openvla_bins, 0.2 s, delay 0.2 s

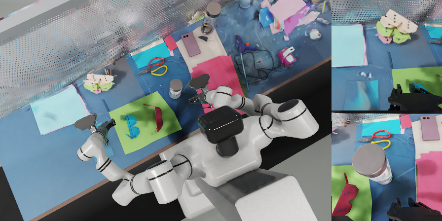R 147 -63 1175, -23 -3 97, 89 -41 20, 25. L -290 60 1147, -1 -26 96, 93 -35 -9, 25. Camera 1246, 0 -17 -99

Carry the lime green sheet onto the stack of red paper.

114 144 132 122 131 129 96 129 138 134 118 132 125 97
